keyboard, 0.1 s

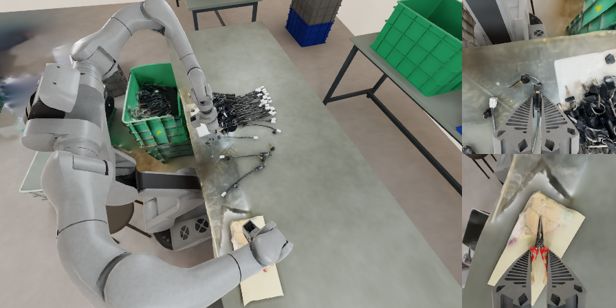R 115 899 68, 0 100 0, 78 0 62, 40. L -79 921 655, 13 99 3, -19 -1 98, 18. Camera 949, 1 86 51, 100 -1 0

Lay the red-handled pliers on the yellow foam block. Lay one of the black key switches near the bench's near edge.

R> d1 f2 x40 L> f1 x18
